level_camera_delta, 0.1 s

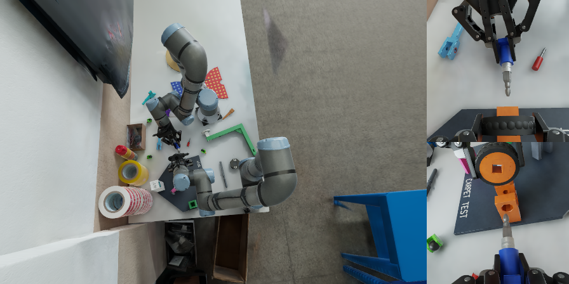R -223 1369 349, 37 69 -62, -93 26 -27, 23. L -194 1322 242, -15 86 48, 96 1 28, 57. Camera 1429, 0 96 26, 100 0 0

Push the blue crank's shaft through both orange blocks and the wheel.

R500503497500500500478 L501505500499501499460
